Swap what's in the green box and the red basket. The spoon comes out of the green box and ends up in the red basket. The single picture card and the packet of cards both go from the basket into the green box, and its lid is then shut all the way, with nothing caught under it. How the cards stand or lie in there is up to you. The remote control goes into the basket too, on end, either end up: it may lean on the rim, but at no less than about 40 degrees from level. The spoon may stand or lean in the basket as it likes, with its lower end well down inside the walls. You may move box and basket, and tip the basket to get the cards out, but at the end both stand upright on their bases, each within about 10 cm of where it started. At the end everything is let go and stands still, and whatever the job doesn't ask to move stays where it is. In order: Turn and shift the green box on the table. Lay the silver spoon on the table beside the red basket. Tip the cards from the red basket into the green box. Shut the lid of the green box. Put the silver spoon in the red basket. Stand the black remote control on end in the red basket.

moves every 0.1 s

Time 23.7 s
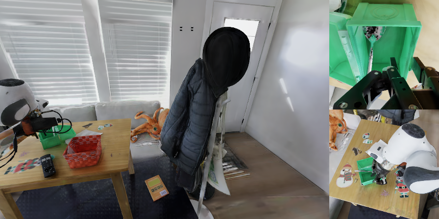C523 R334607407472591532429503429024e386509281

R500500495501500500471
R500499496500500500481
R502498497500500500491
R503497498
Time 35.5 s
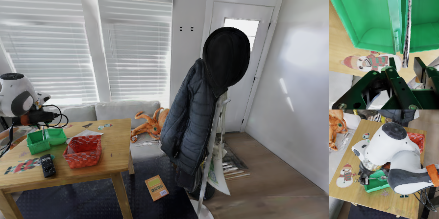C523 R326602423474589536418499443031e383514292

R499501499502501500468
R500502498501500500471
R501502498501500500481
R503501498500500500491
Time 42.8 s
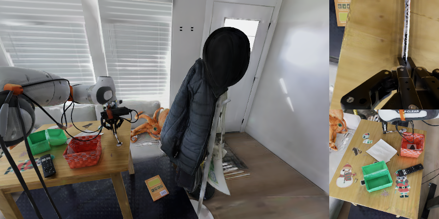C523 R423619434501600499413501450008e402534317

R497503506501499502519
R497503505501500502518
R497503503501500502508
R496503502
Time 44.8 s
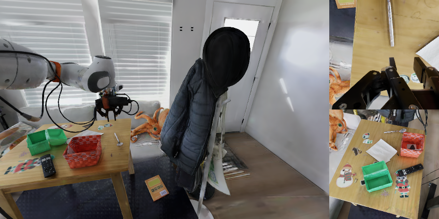C523 R425589425488597521409498459033e402515295

R500477436509504505500
R499489436508504505500
R499496433509505506500
R500498444507504504500
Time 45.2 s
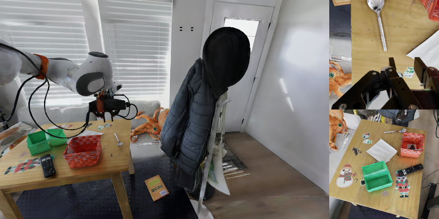C523 R426585413483594530407496462034e401508279

R501497442508504504500
R500497440509504505500
R500497437509504505500
R500497444508503504500
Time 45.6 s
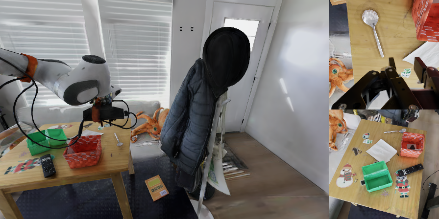C523 R428585401480590538406494466034e399505267

R498497447507503504500
R497497453507503504500
R497498457506502503500
R497499461505502503500
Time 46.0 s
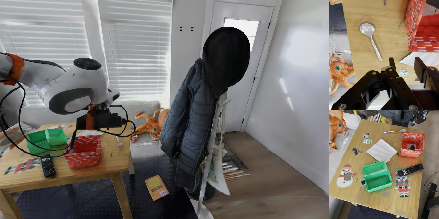C523 R429584392479587544405493469034e397504256

R497498466505501502500
R496498470504501502500
R497499472504501502500
R497499474504501502500
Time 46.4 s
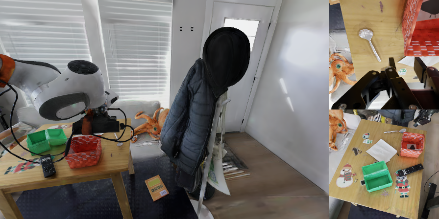C523 R429584388478586547405492470034e396504250

R497499475503501502500
R497499475503501502500
R497499478503500502500
R496499481
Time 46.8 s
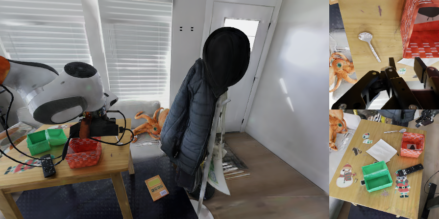C523 R430584385477584549405491471034e396504247

R496499484
R496499485
R496499486
R496499487
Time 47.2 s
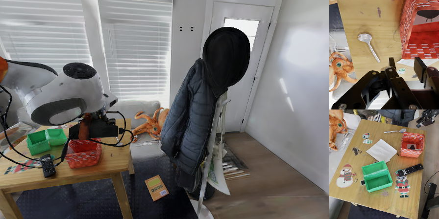C523 R430584383477584549405491471034e395504245

R496499488
R496499492
R497499496
R498500499
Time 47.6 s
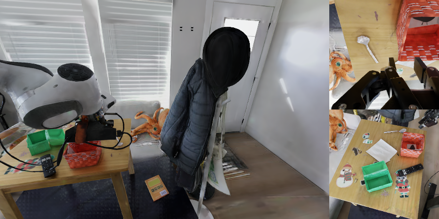C523 R429584380476583550405491470034e395505242

hold
R500501503
R501501503
R502501503
R502501502
R502501502
R502501502
R501501502
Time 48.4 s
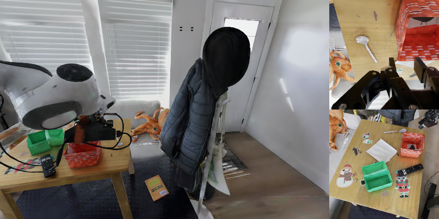C523 R428584380476583550405491470034e395505242

R501500502
R501500502
R501499502
R501498502
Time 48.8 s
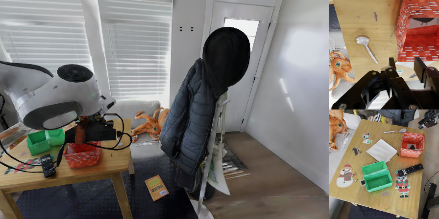C523 R429584381476583550405491470034e395505242

R501498502
hold
hold
hold
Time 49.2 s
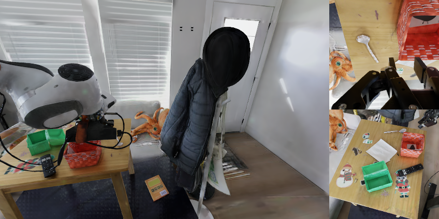C523 R429584381476583550405491470034e395505243

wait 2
R496514502499501500500
R493526504499502500500
R493529505
R492533505500503499500
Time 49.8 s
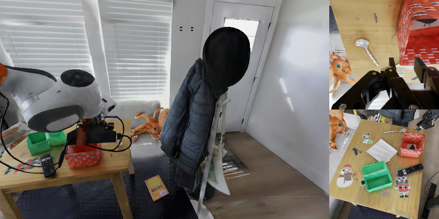C523 R428589383477584549405490472034e396504245

R493530504501503499500
R493526502501503499500
R494522501
R495517500
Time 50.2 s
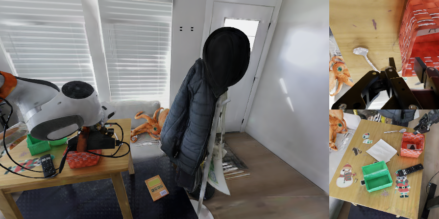C523 R426596384478584550404490474034e397504249

R496513499
R496511499
R496511499
R496511499
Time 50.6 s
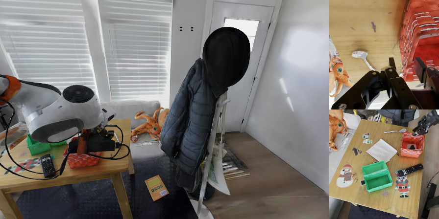C523 R426599385478584550404490474034e397504251

R497512499
R497511498
R498508498
R498505497
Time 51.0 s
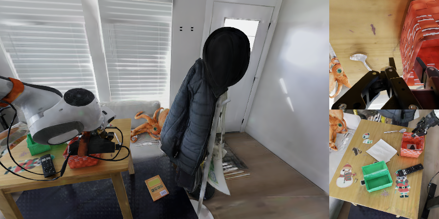C523 R425601386478584550404490474034e397504252

R498503497
R498502496
R498502496501501499467
R498502496501501499467
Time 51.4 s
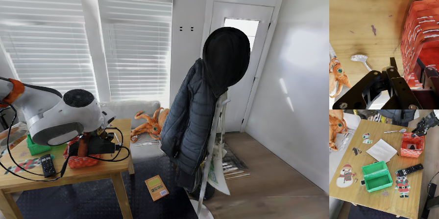C523 R425602386479584550404491475025e398504252

R498501496501501500470
R498499497500500500480
R498497497500500500490
R499497498
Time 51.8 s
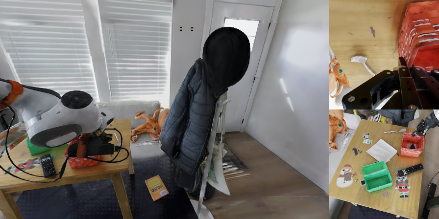C523 R425602385479584551404491475004e397504252

R500498498
hold
hold
hold
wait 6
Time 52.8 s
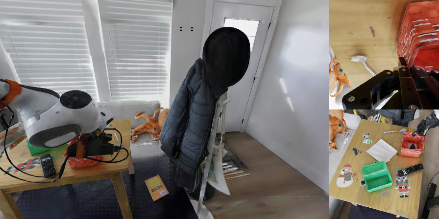C523 R425602385479583551404491475003e397504251

R499487501496501506497
R498473501492502512497
R494465503488504516497
R492462506486506518497
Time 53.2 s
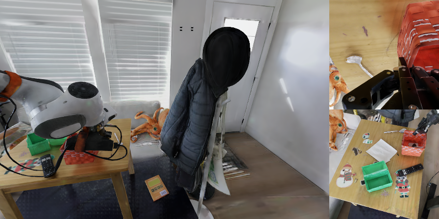C523 R423596383472585544405479478003e397504251

R489466507485508518497
R487471508484509518497
R486476510483510518497
R486479511482510518497
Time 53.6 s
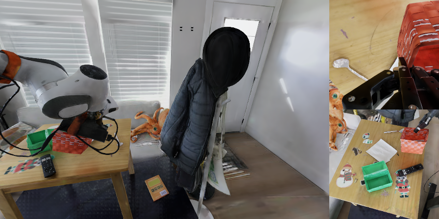C523 R418587383460585534409460492003e397504253

R478484511481510515497
R469487511480510512497
R472492512485507507497
R465495511485506504497
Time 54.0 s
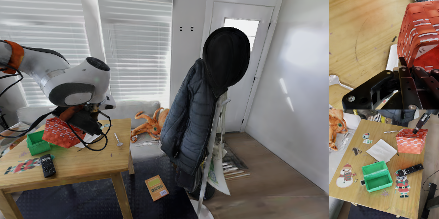C523 R410583383454585523413451508003e398504257

R460496510485506502497
R456497508484506501497
R452496508483506501497
R451496507483506501497
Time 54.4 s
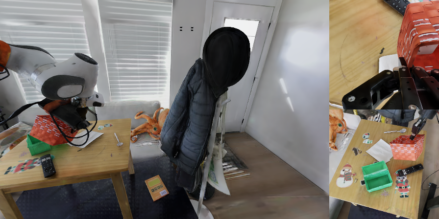C523 R397582382455588513415453522003e396504259

R453497508483506501497
R454498508483507501497
R453499508482507501497
R457499508483506501497
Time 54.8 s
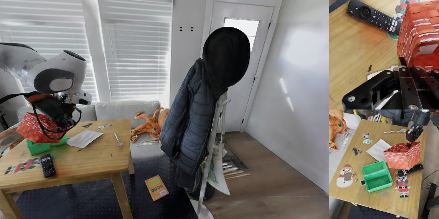C523 R383582381455589501417458536003e395504263

R455499509482507501497
R454499509481507501497
R459499509483506501497
R457499509482507501497
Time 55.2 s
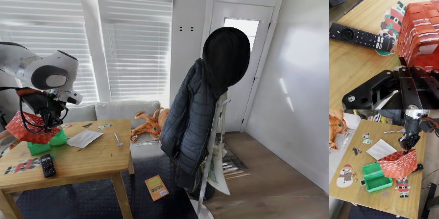C523 R370582380455589490420465549003e394505269

R455499509481508501497
R463499509484507501497
R459499510483507501497
R455498509481508502497
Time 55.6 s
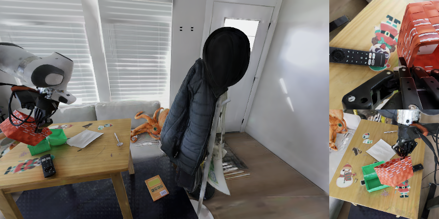C523 R360582380455587479424476560003e394507276

R462497509485507503497
R459497510484507504497
R459497509484508504497
R459496508484508505497
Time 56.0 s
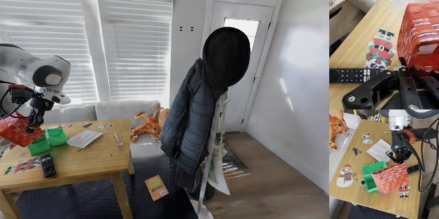C523 R351582379454583470429486569003e393509282

R467496509489505504497
R470496509490504504497
R472495508491504504497
R473495507491504505497
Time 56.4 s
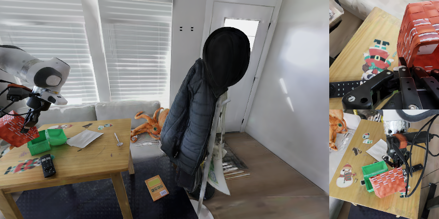C523 R345582380452581465433492574003e392510287

R474495507492503505497
R476496507492503505497
R476496507493503504497
R477496506493503504497
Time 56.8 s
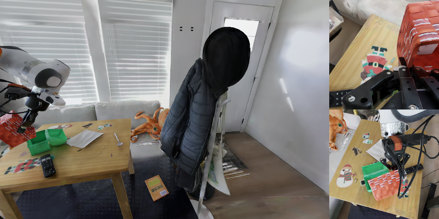C523 R342582380451578462435496576003e391512289

R477496506493502504497
R479496506494502504497
R482496506496501504497
R485496506497500504497
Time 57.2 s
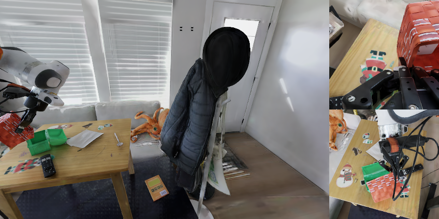C523 R339582380450577461437499577003e391512291

R486495506497500504497
R486495506497500504497
R486496506498500504497
R489498506498500504497
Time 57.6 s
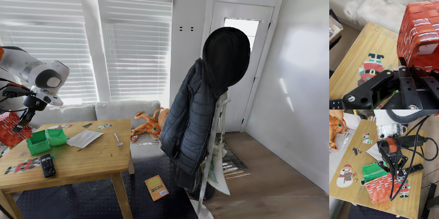C523 R337581380448575460437498577003e391513292

R494499504
R498499502
hold
hold
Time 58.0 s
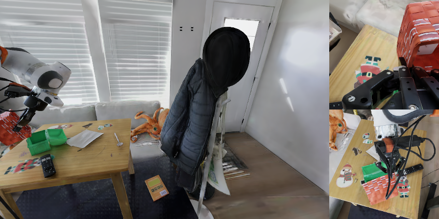C523 R336581381447574458437498577003e391514294

hold
hold
hold
hold
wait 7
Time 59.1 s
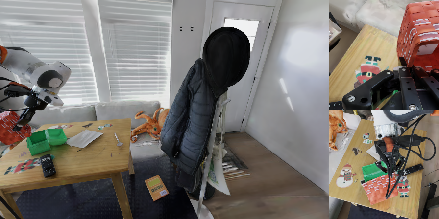C523 R336581381447574459437498577003e391514294

hold
R500502498
R500502499
hold
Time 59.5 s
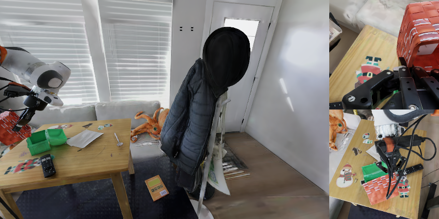C523 R336581381447574458437498577003e391514294

hold
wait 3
R504502504495499506497
R507504507490499511497
R510507510485499516497
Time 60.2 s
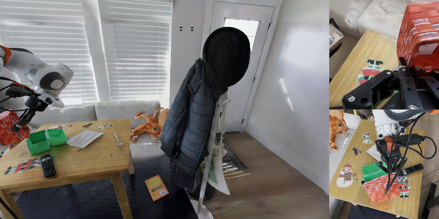C523 R336581380443569455438499578003e392515295

R513511516483498520497
R513513520482498521497
R512513522483497520497
R510510521484497519497
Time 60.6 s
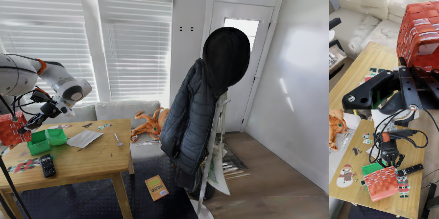C523 R340584382431548445439502579003e395522306

R509506520486497518497
R508502518487497517497
R509500517487497517497
R509499517488497516497
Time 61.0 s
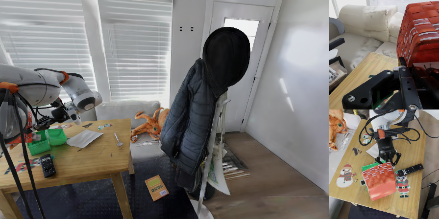C523 R342585385425528439438503578003e399532316

R509499516487497515497
R509500516487498514497
R509501516487498513497
R509502514488498512497
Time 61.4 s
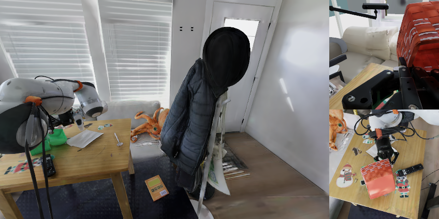C523 R343585387423510437437504577003e402541322

R508502512489498512497
R507501510492498508497
R506500509495498505497
R505499507498498503497
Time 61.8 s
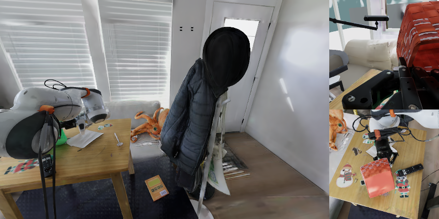C523 R344587388423500436436505577003e404547326

R504497506
R504497506
R504498506
R504500505
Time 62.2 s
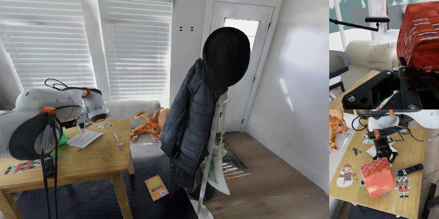C523 R344586389424499435436505576003e405548326

R504501505
R503501503
R501500502
hold
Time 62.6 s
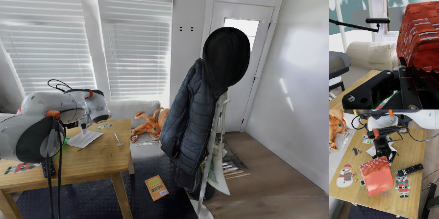C523 R346586390424498435435505576003e406551328

R498498499
R498499499
hold
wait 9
R498490495506500493497
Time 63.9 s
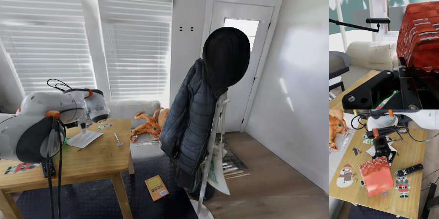C523 R345586390424498435435504576003e405550327

R496480491511500487497
R504477489517500482497
R512477489520501478497
R525484489522501478497
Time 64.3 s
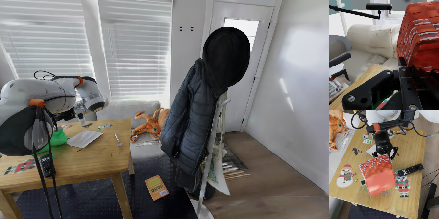C523 R347579389426519435435505576003e403541322

R536492490522501479497
R542500491522501480497
R544505492521501481497
R543507492521500481497
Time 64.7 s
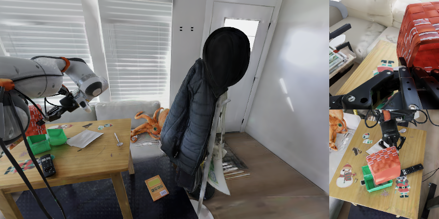C523 R359576387432547443437503577003e402529313

R542507492521499481497
R542507491522498481497
R542506491522498481497
R543506490521498480497
